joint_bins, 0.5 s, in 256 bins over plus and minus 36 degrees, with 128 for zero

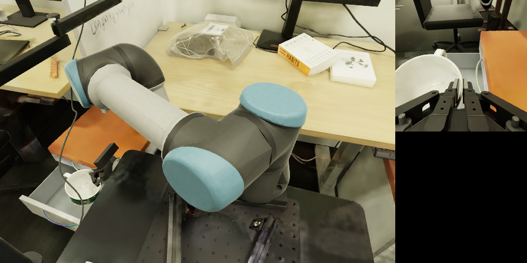R joints -128 5 110 -261 -67 -13, 535 -128 284, 84 -16 -52, -20 -98 -3, 7. Camera 82 366 1053, 10 -70 -71, -99 -14 0

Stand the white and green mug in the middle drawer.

133 129 124 129 120 135 0
